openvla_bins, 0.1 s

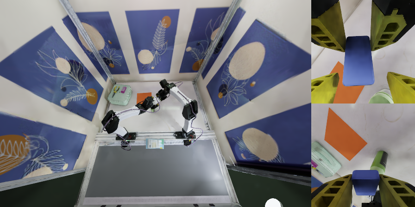R 32 -59 926, -43 34 83, 61 80 -1, 36. L -4 -25 925, 47 -32 82, 58 81 -2, 69. Camera 942, -2 -50 -86

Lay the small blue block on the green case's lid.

128 128 128 128 128 128 0 128 128 128 128 128 128 193
